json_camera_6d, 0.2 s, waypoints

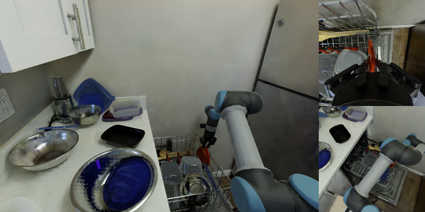R 351 308 1162, -10 91 40, 98 2 20, 24. Camera 534, 1 -91 -41
{"arm": {"position": [0.351, 0.308, 1.162], "rotation": [-0.178, -0.407, 0.896, 0.979, 0.018, 0.203], "gripper": 0.024}}

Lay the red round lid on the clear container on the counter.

{"arm": {"position": [0.351, 0.301, 1.159], "rotation": [-0.178, -0.408, 0.896, 0.979, 0.015, 0.201], "gripper": 0.024}}
